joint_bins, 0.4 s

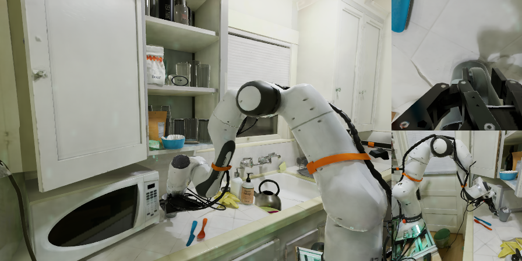R joints -20 30 1 -117 -75 165 100, 629 -204 61, 35 -39 -85, 75 66 0, 34. Camera 179 560 541, 39 -91 -10, -92 -39 0

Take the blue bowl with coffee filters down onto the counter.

122 80 151 108 208 93 83 98
